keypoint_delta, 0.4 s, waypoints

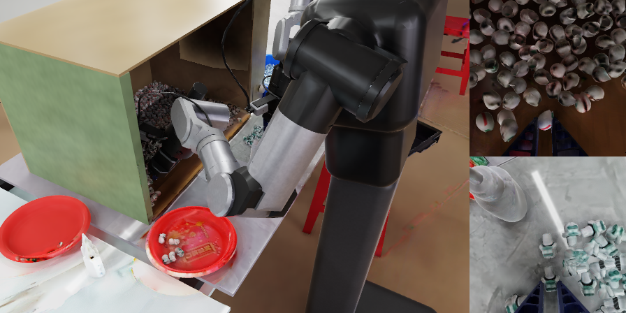R 102 733 1013, -28 94 -21, -59 0 81, 13. L -213 722 835, -52 82 25, 43 -1 90, 13. Camera 747, 0 62 79, 100 0 0

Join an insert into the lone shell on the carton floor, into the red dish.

R507435507465481485473476456 L558432436576492556576503589
